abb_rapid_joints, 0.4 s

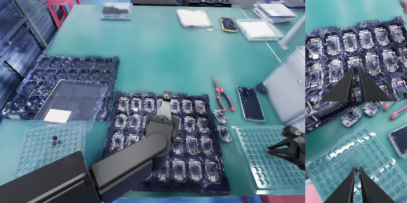R joints -51 55 74 -46 -37 56 6, 453 -447 27, 27 42 -87, 84 -55 0, 12. L joints 51 3 -78 56 63 43 -37, 565 -80 38, 58 -16 -80, -24 -97 2, 12. Camera 330 -21 518, 55 -4 -83, -2 -100 3
T_ROB_R: MoveAbsJ [-51.1,55.4,74.2,-45.8,-37.3,56.1,6.0], vmax, fine, tool0;
T_ROB_R: g_MoveTo 12.3;
T_ROB_L: MoveAbsJ [51.0,3.2,-78.3,55.8,62.6,43.5,-36.7], vmax, fine, tool0;
T_ROB_L: g_MoveTo 12.5;

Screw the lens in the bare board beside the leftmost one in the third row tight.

T_ROB_R: g_MoveTo 5.6;
T_ROB_L: MoveAbsJ [53.6,-2.5,-82.2,55.8,63.0,23.3,-37.2], vmax, fine, tool0;
T_ROB_L: g_MoveTo 6.6;
